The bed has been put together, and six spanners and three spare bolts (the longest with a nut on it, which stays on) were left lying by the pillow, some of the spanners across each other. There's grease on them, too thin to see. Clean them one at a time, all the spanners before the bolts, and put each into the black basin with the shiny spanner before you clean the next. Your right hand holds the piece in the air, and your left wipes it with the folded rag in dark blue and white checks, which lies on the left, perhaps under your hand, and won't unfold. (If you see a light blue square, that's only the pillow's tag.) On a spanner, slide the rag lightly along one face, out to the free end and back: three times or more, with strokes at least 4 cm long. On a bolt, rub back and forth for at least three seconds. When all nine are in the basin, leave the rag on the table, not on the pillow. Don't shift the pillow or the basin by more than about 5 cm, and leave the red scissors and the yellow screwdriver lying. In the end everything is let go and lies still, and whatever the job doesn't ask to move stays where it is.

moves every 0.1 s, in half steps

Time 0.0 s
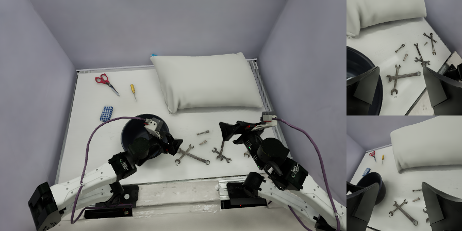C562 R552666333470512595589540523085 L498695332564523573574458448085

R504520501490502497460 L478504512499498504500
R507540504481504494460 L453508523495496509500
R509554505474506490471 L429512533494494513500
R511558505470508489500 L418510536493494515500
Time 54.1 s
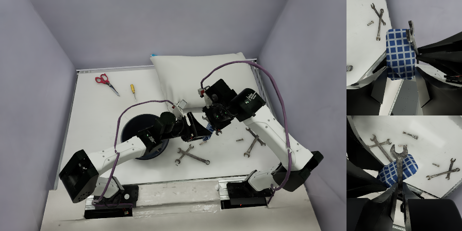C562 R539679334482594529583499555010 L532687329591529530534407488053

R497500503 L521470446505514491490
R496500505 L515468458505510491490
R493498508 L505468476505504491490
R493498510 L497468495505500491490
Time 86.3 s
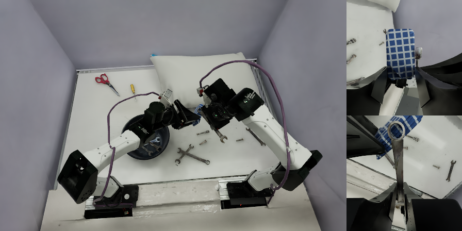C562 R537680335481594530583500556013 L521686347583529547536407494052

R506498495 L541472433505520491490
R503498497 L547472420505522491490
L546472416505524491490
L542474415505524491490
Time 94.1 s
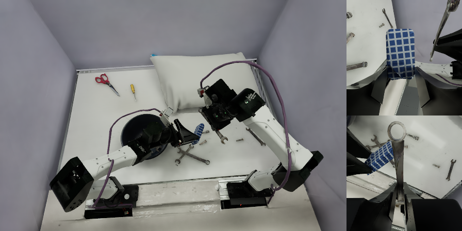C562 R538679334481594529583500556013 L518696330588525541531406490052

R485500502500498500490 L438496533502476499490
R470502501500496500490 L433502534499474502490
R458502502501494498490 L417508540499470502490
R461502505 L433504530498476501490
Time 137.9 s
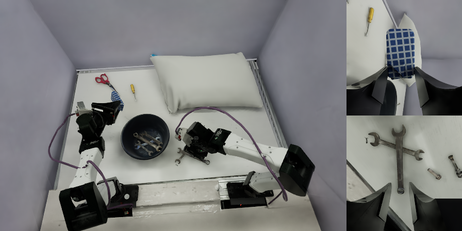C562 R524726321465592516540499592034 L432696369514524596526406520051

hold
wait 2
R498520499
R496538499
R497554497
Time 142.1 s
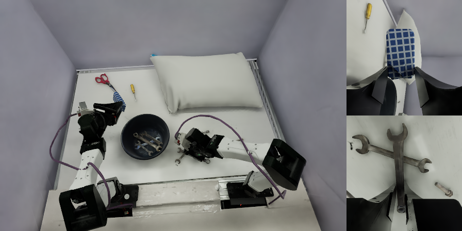C562 R524740321465592516539499592014 L436695367517524596527406519051

R506416495498512499490 L589500460498530499490
R501394504501518502490 L592506459496530499490
R492402512507518506490 L566510470496524499490
R495400517507520506490 L566514468494524500490
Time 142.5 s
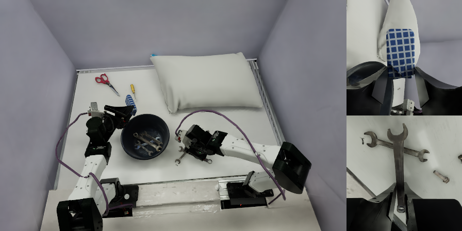C562 R524731319467593514544502590014 L449694362530522593529405513051

R505402518507524504490 L571512467494524500490
R510390522508528502490 L585510461496528501490
R508400523509524505490 L568508468498522501490
R513396527509526505490 L561510470496520501490
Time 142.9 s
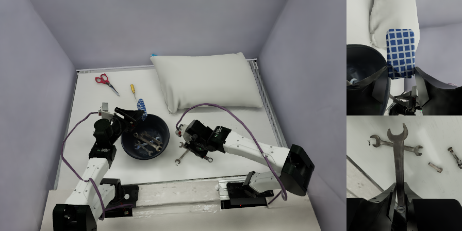C562 R524721320468593516551502586014 L461694356544523587531405509051

R523400528508528502490 L563510471496520501490
R530390532508532502490 L576510464496524501490
R524402530511528503490 L563508471496520501490
R529400530511528503490 L559508472496518501490
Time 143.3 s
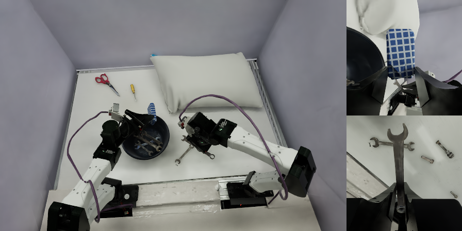C562 R526712323470594519559502581014 L472695352554523581532405505051

R535400529510528503490 L562506473496518501490
R539390537510530503490 L574506468496522501490
R534406533511526503490 L562506475498518501490
R537410530510526501490 L561504479498518499490
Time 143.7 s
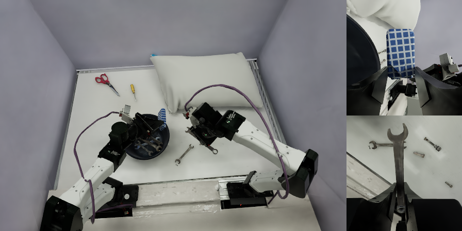C562 R528701327472593523567502574014 L482696346563525573533406503051

R542412527507526498490 L565496480501518498490
R546398535508530500490 L578492476501522498490
R538414532508526500490 L564486482503518497490
R541424525507524498490 L565476486506518495490
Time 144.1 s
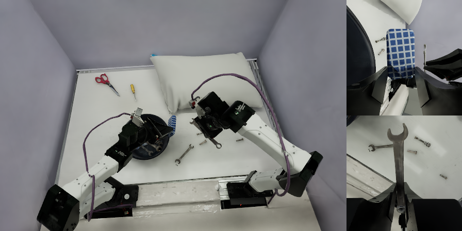C562 R532690331473593527575502566014 L493700340571529564535407503051

R542430521506524495490 L571466488508518494490
R542422525507526498490 L585462482510522495490
R537432524509522498490 L571458486511520493490
R531450514509516498490 L570454490511518491490
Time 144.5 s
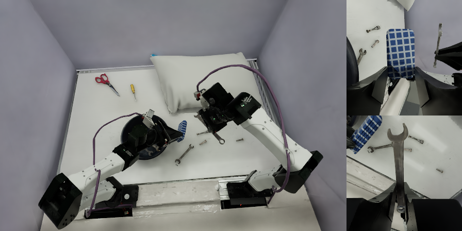C562 R535683334477593529580502559014 L504701334579530554536407498051

R525468506507510498490 L574454491509520490490
R520474504507508498490 L591454483509524492490
R516472509508508500490 L577456486507520492490
R514470510510508501490 L573454487507520492490
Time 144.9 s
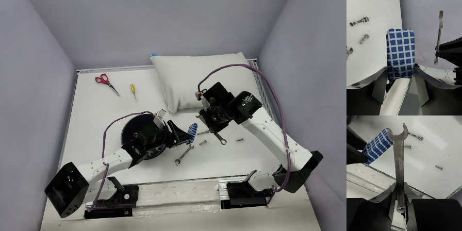C562 R537682333479594528581501558014 L514700331584530546536407494051

R512472510510506501490 L570452490507520492490
R510482507508504500490 L574452489507520492490
R508490502 L571456486507522492490
R504494499 L554460487507518492490
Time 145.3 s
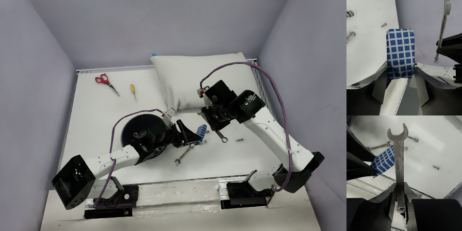C562 R538680335480593531583499556014 L522697329587529540535407492051

R502494499 L545462490505516491490
R501494498 L540462493505514491490
R499496498 L540460493505514491490
L537462495507512492490
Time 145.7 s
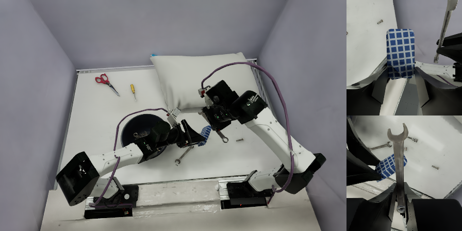C562 R538679335479592532583499556014 L526697328589529536534407490051

L535462494507512492490
L535464494504512493490
L535464496504512493490
L530466497504510493490
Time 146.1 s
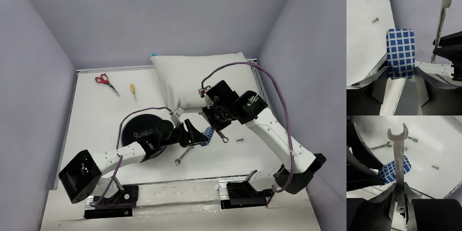C562 R538679335479592533583499556014 L530695327590527533533406488051

L522472496504510495490
L518478497504508495490
L515478498504506495490
L515478498504506495490
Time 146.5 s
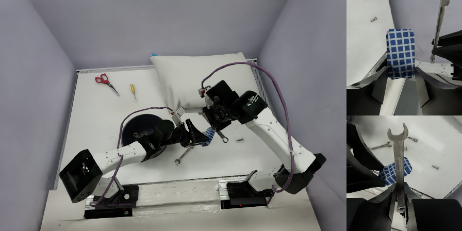C562 R538679335479592533583499556014 L531694327591527532532406488051

L515476498504506495490
L515478500504506495490
L509484498
L504494499
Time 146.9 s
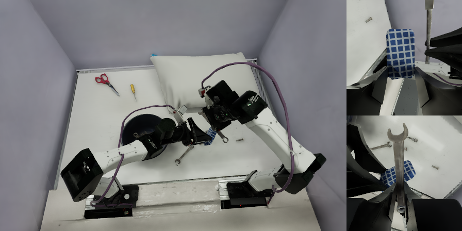C562 R538679335479592533583499556014 L532692327592525530530406486051

hold
hold
hold
hold
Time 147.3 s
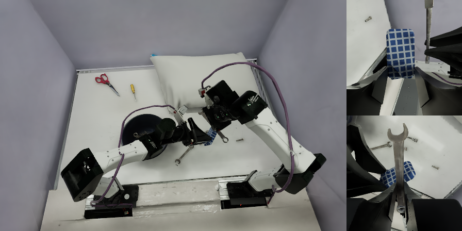C562 R538679335479592533583499556014 L533691327592525529530405486051

hold
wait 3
L500480500
L500460500
L498444499
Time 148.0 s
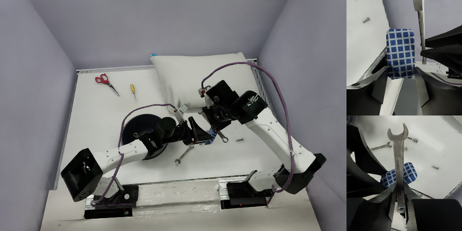C562 R538679335479592533583499556014 L533690327593524530529405486051

L496440499
L483460507499494504490
L477464522500490500490
L463466547503484497490
